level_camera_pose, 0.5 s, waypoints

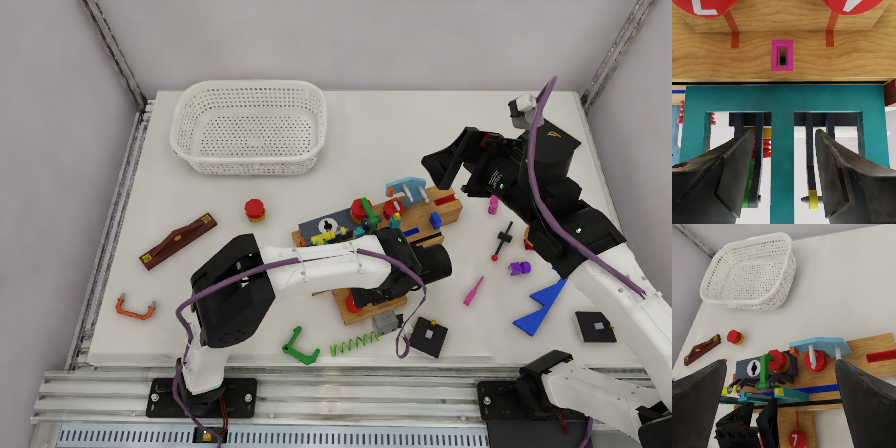R 181 643 493, -43 27 86, 84 47 27, 91. L 40 850 429, -18 86 48, -94 0 -34, 50. Camera 958, -1 86 50, 100 1 0
R545661373457527586584547527091 L510712357482586548406500466050

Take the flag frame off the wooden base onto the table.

L510712357483586548406500465004
